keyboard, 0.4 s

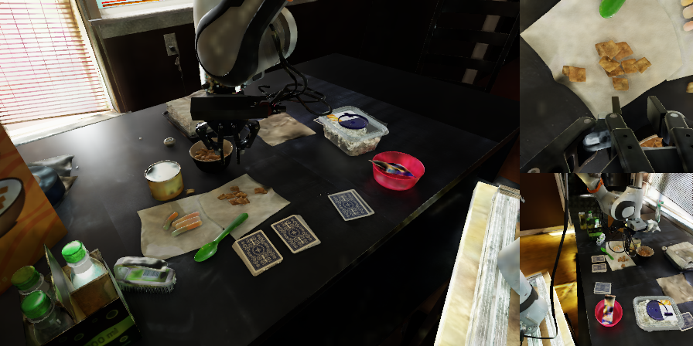R -80 383 564, -2 100 -2, -100 -2 -8, 31. Camera 486, -2 60 80, 100 3 0

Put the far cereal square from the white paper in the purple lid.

> d1 f2 w1 x1
